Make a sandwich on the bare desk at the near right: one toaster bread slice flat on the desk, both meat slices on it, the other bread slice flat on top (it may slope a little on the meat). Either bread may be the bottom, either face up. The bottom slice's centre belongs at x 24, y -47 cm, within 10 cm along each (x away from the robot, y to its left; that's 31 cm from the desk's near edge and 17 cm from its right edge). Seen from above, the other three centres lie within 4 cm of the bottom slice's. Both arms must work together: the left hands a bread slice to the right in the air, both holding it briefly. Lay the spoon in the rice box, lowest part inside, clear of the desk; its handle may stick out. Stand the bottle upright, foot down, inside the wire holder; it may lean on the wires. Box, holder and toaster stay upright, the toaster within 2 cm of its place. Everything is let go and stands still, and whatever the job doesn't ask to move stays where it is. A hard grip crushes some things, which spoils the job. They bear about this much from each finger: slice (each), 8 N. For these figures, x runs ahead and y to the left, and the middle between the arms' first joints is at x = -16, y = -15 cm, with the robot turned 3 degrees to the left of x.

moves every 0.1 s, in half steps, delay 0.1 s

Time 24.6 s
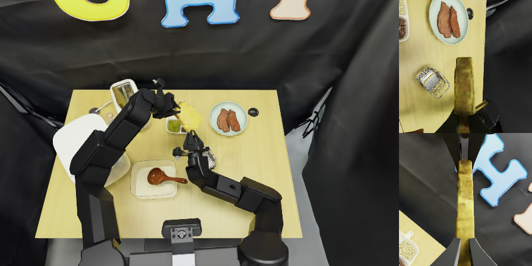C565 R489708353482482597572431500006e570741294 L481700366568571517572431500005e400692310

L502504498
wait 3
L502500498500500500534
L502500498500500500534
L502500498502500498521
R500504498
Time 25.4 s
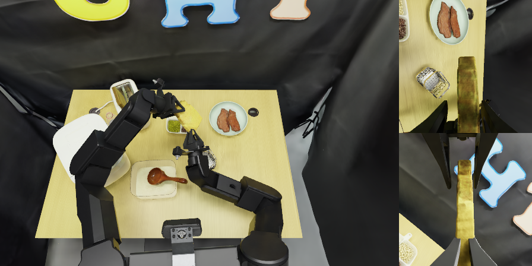C565 R489707353482481597572431500006e570740294 L481700366568571517572431500037e399692310

R500504498
R500504498
R500504498
R498504498 L488486497
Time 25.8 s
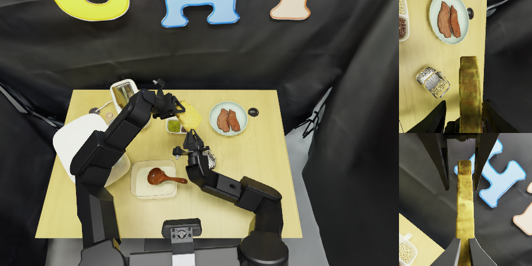C565 R489707353482481597572431500006e570740294 L481701366568571517572431500038e399693309

L476474494
R503506480 L446458498502496504495
R509510465 L422446503506492506495e442438476
R538532449497496490500 L400474525515482517500e436436469
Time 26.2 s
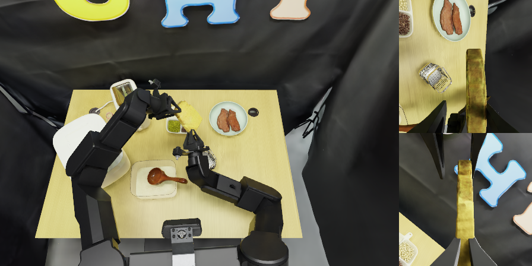C565 R490708352483481597573431500006e572740293 L476697364568571515572431502036e395690308

R566550444493494479500 L383520546520472531500
R600568453492494469500 L384552550516470535500
R603572461490490467500 L388552550515472537500
R607574465488490465500e632440421 L384548552516470535500
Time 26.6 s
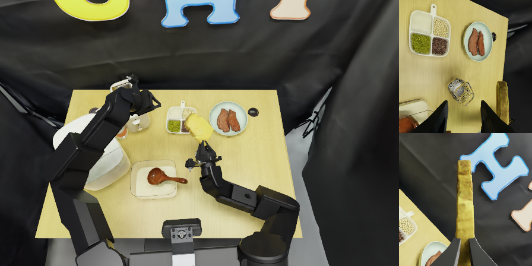C565 R503717344477488597563422505006e589737283 L455700372551579534582444507034e385683302

R609576466489492463500e620432418 L378548556516468535500
R613572466488494467500 L372548557518466535500
R612566472490494465500 L372550555516466535500
R612570470489494463500 L374554551514466533500
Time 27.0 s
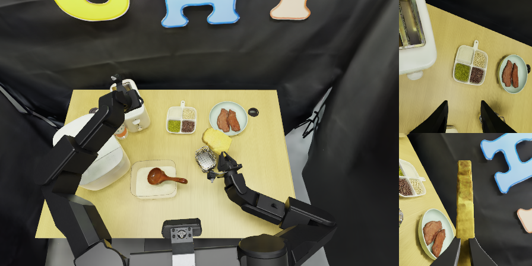C565 R524732338469502595542410515006e611723270 L434708382524582552591462519034e381682299

R610578470487494463500 L372558551514466535500
R614586470487494461500 L378558548512468533500
R618590472485494461500e543420453 L384558546510470529500
R618588472485496461500e533430460 L413558540507480521500
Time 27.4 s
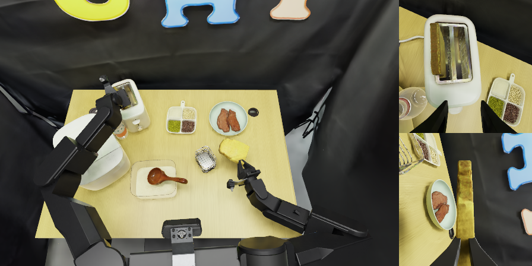C565 R543744332463515592519405523006e624705260 L413718392495577563591478534034e381684298

R622578476489498463500 L441562536501486514500
R605560483492496467500 L472550528501492510500
R592558480492498471500 L484538523500496506500
R566546481493498479500 L483522515500498506500
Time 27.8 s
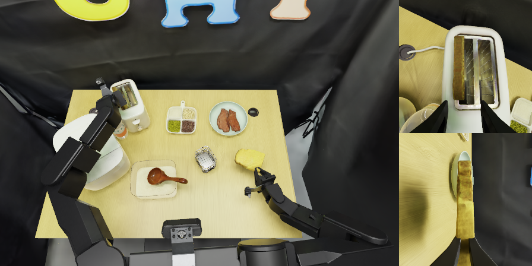C565 R562757329465529589498405530006e628694255 L405729398486576564590483540034e383689299

R551540482493498481500 L479514511502496506500
R537524487495496486500 L483504507502496506500
R529518488495498490500 L490504503
R521514489497500492500 L492498505
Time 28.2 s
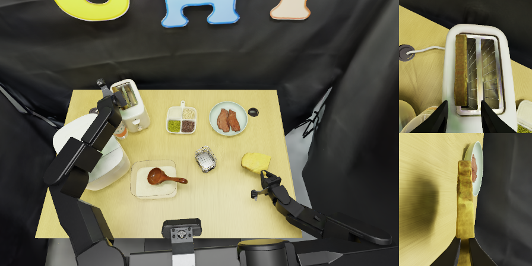C565 R569762327466533588491406532006e629692255 L404731399486576564590483540034e384690300

R515512489496500494500 L490498505
R511510489 L490498505
R511510491 L488498505
R511508491 L494498504
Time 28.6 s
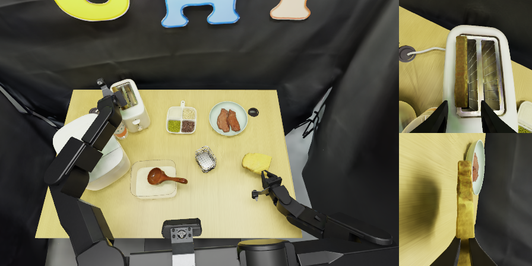C565 R570763327467534588490406533006e629691255 L403731399485576564590484541034e384690300

R511508491 L496498502
R511506493
R506504496
R502502498
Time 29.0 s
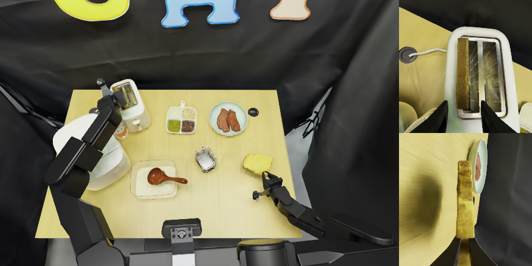C565 R571764326467536587488407533006e629691254 L403731400484575564590485541034e384690300

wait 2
R504516500
R506532500
R508546501
R498550500
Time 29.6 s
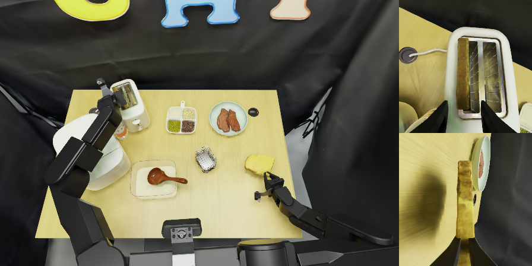C565 R574767326468536588486407533006e629692254 L403731400483575564590485541034e384690300

R494538500
R496526500
R492512501502500504534
R490508501500500504534
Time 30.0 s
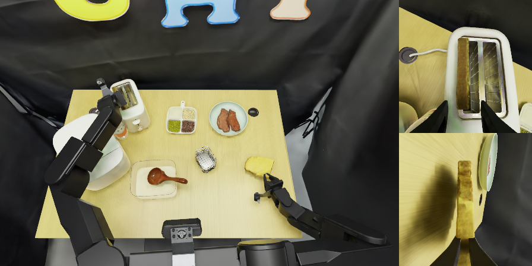C565 R575772326468536588486407533013e628696255 L403731400483575564590485541034e384690300

R488508499500500504520
R488504499
R488506499
R488504501
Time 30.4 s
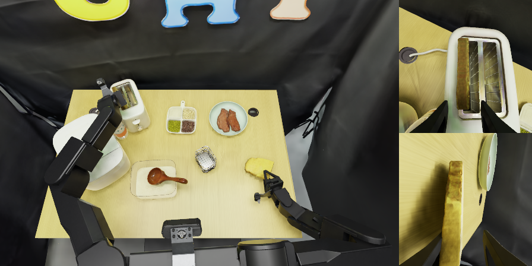C565 R575773326468536588487407533039e628697255 L403731400483575564590485541034e384690300

R492504501
R496500502500500500536
R498500502500500500536
R498498502500500500521
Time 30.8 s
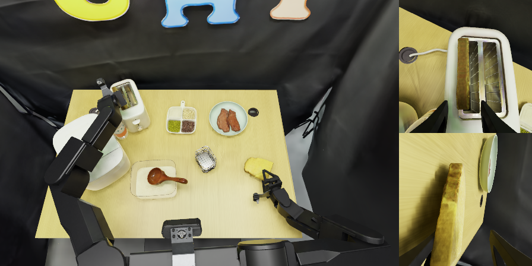C565 R574773326468536588487407534063e627698255 L403731400483575564590485541034e384690300

hold
R498496502
R496496502
hold
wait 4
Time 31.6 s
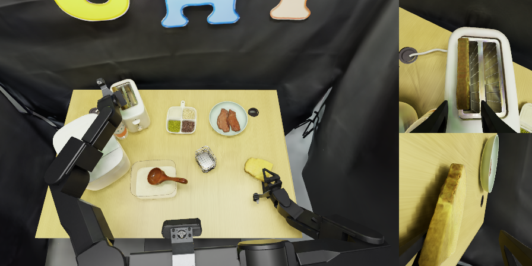C565 R574774326467536587487407534074e627698255 L403731400483575564590485541034e384690300

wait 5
R507500484
R514500469
R524508440
R536514418494498496500
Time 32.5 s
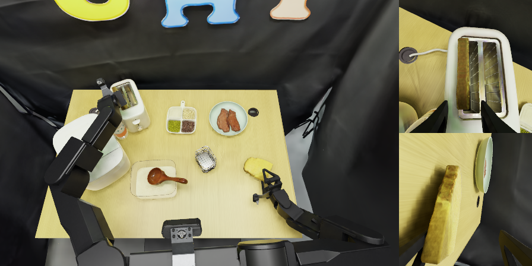C565 R573772324467533588489406531074e628697254 L403731400483575564590485541034e384690300

R528482448490504499490
R513450485486510505490
R480442551478524523495
R457462601468538534500
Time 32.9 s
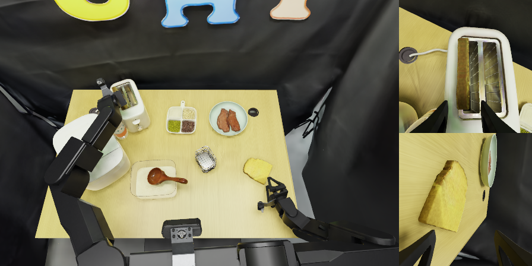C565 R578770316472542586494410543064e629690253 L403731400483575564590485541034e384690300

R430452633475540540500
R423456629475540542500
R437462628473542538500e467588544
R445466632473544538500e454596557
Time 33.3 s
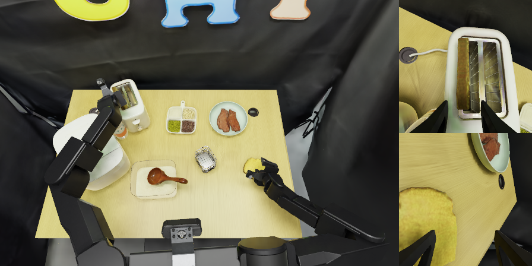C565 R567765338486561578533428562064e626698260 L403731400483575564590485541034e384690300

R456472635471548538500
R464476638469548536500
R466478638469550536500
R467484634465550536500
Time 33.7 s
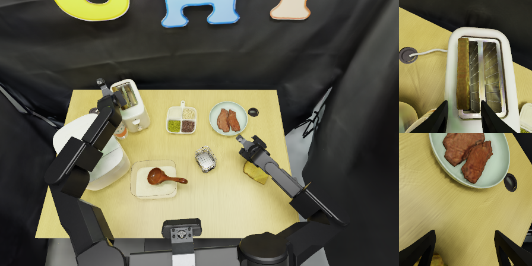C565 R554760363490576564569458560064e613714276 L403731400483575564590485541034e384690300

R465488630463550538500e390542607
R469488632463552538500e382524608
R465500624463550540500
R472508616461548535500
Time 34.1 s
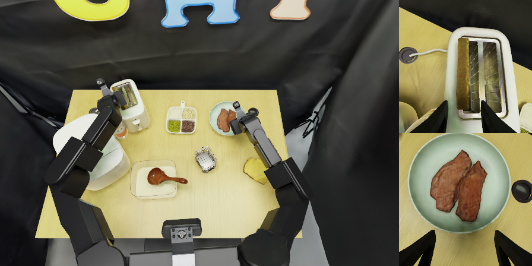C565 R544756387486587547591493540064e592721297 L403731400483575564590485541034e384690300

R493544574472534522500
R508576535483520511500
R518592499486510503500
R521576491490508501500
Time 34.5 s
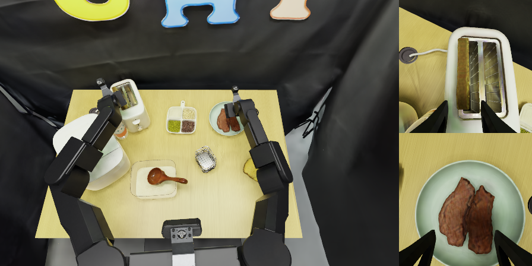C565 R539761402482591538597509523064e577717310 L403731400483575564590485541034e384690300

R507552488494504502500
R501542488494502502500
R503532490
R505526490
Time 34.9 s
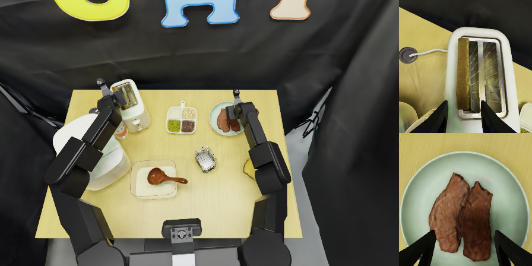C565 R541766402482591537597510522064e576718310 L403731400483575564590485541034e384690300

R505522490
R503522492
R503522492
R503518492
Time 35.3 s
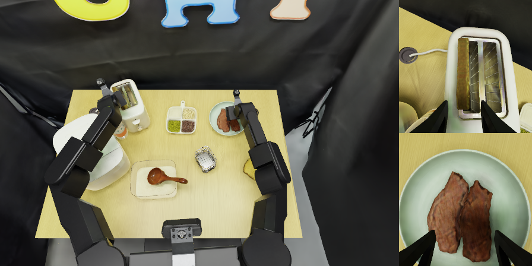C565 R541768402482591537597510521064e575719310 L403731400483575564590485541034e384690300

R500510494
hold
hold
hold
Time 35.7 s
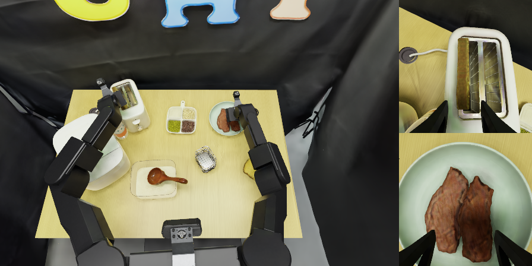C565 R541769401482592536597511521064e575719309 L403731400483575564590485541034e384690300

R504516500
R508532501
R514550499496500498500
R514560499494500498500
R512554497494502496500
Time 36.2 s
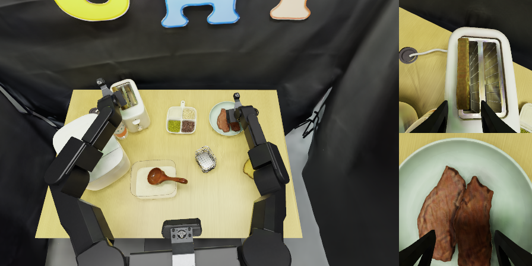C565 R542776402481591536597512522064e574720310 L403731400483575564590485541034e384690300

R508540499
R504522502
R504514502
R504502504500498498495
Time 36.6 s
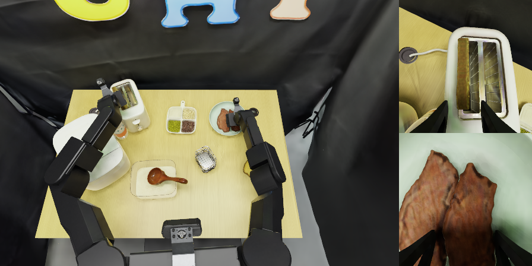C565 R543784401481592534597512520064e571720311 L403731400483575564590485541034e384690300

R504500504500498498495
R504500502500500496495
R502500502500500496495
R500498504500498498495
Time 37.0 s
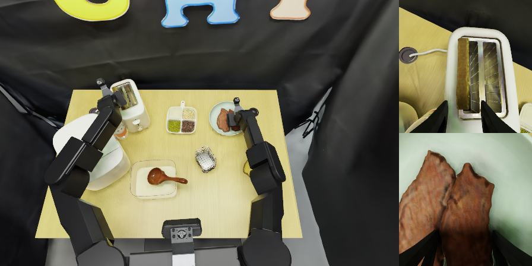C565 R543784401481592534597512520057e571720311 L403731400483575564590485541034e384690300

R500496502500498498495
R502500502500500498495
R502498502502500498495
R504500500500500498495
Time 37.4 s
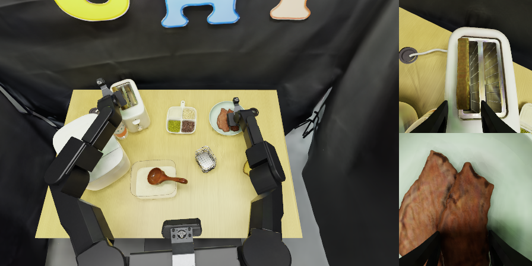C565 R543784401481592534597512521050e571720311 L403731400483575564590485541034e384690300

hold
hold
R504500500500500498508
hold
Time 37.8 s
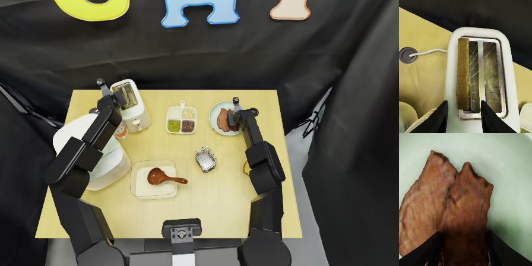C565 R543784401482592534597511521049e571719311 L403731400483575564590485541034e384690300

hold
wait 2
R502482502506496500500
R500464502512492501500
R502426502516490501500
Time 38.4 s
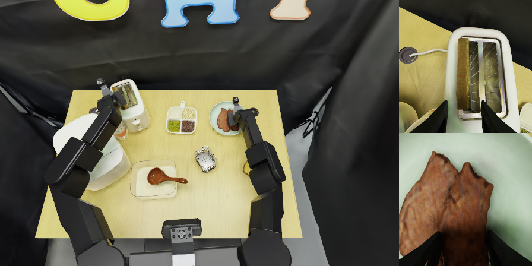C565 R542782402482592536597510523049e572720311 L403731400483575564590485541034e384690300

R504400500516492499500
R514406469512492501500
R523424435508492503500
R541464407506494500500
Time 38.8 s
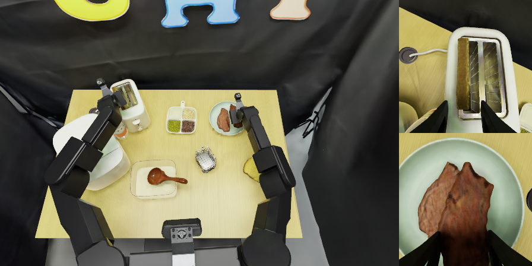C565 R545768397483590540596506528049e582721304 L403731400483575564590485541034e384690300

R545480397504494498500e579538405
R539478395504492500500e573530405
R537472400508494503500
R547472399506496498500
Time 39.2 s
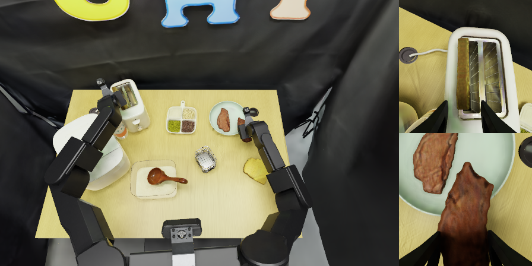C565 R555767376484591539595504530049e597727287 L403731400483575564590485541034e384690300

R547474395504494498500
R543476395504494498500
R545476395504494498500
R543476397502494498500
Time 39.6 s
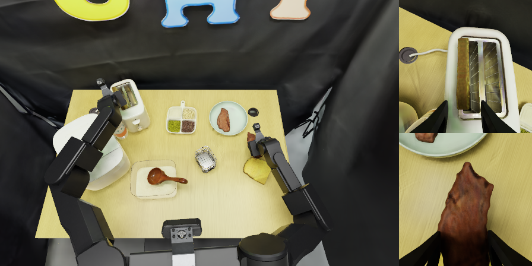C565 R565766355485591538595502532049e611725268 L403731400483575564590485541034e384690300

R545476399504494496500
R531498424504494498500
R522522443
R508528474
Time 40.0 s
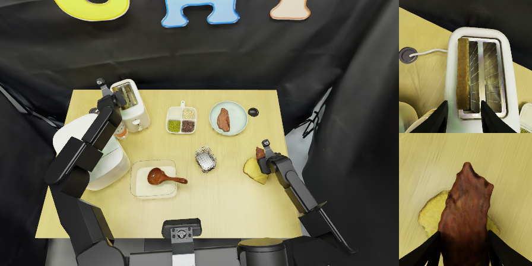C565 R573767338487591538594499534049e620717253 L403731400483575564590485541034e384690300

R503528486
R502514502
R504514500
R498508500
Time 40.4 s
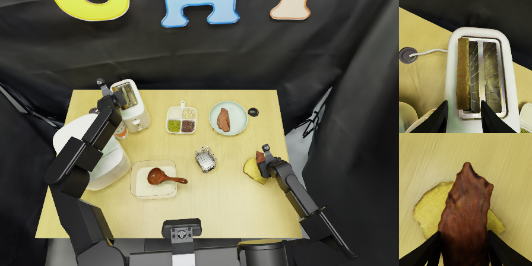C565 R574771335486591539594499535049e621717250 L403731400483575564590485541034e384690300

R496506498
R494506498
R494504498
R494504498
R494504498
R496502498
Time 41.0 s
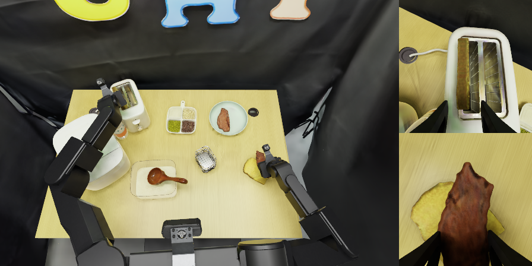C565 R574772336486591539594499535049e621718250 L403731400483575564590485541034e384690300

hold
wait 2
R502518500
R504534498
R508546497
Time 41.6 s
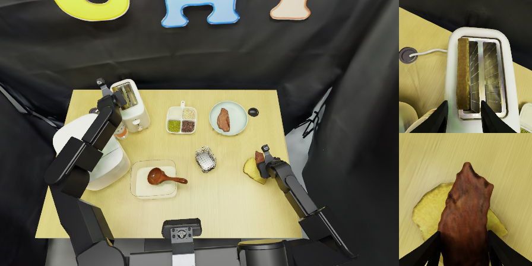C565 R574774336485590540594500535049e620719250 L403731400483575564590485541034e384690300

R506546494
R504534496
R504524496
R502512498498500498514
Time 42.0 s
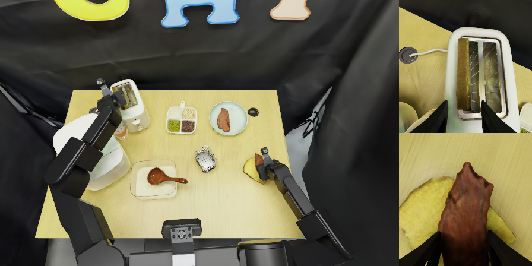C565 R575781335485591539594500535049e619721249 L403731400483575564590485541034e384690300

R500506498498500498514
R500504500500500500508
hold
hold
